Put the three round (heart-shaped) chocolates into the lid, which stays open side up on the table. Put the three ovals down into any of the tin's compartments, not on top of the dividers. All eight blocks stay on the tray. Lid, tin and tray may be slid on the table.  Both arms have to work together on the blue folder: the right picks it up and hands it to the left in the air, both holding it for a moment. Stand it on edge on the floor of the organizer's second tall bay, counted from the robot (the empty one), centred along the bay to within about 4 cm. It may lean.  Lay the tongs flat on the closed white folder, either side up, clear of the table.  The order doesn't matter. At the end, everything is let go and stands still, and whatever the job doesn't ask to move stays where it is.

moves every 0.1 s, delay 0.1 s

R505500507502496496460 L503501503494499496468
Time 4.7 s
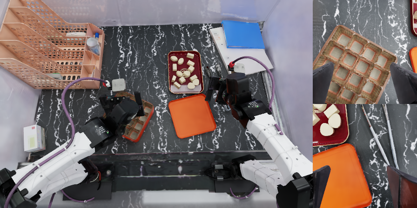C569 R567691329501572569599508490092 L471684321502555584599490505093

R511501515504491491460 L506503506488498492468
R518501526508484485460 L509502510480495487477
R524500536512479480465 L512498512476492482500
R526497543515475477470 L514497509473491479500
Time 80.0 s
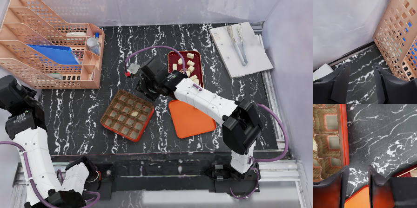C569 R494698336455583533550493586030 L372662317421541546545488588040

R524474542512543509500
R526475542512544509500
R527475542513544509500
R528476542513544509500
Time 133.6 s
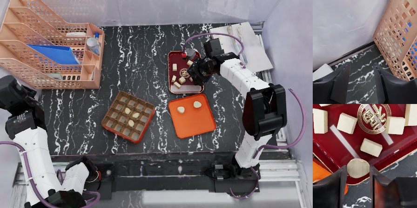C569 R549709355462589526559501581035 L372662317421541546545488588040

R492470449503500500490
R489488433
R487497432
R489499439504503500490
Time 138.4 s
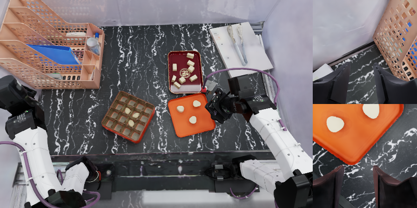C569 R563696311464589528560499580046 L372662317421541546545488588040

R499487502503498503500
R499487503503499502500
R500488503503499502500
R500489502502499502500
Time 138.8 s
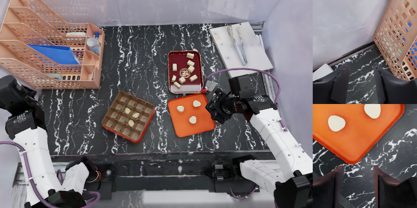C569 R563695311463589528559499581046 L372662317421541546545488588040

R500493501
R500498499
hold
hold
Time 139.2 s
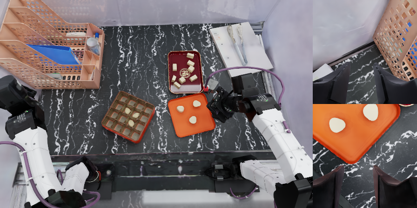C569 R563692311462588529558498581046 L372662317421541546545488588040

hold
hold
hold
hold
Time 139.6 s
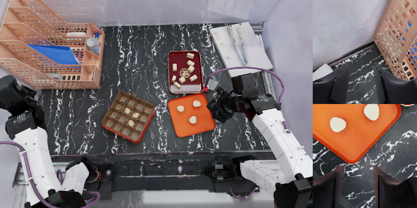C569 R563693311461588529558499581046 L372662317421541546545488588040

hold
hold
hold
hold
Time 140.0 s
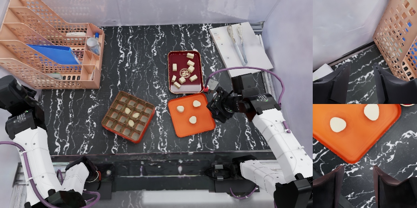C569 R563693311461588529558499581046 L372662317421541546545488588040

hold
hold
hold
hold
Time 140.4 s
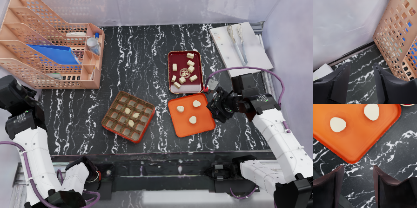C569 R563693311461588529558499581046 L372662317421541546545488588040

done
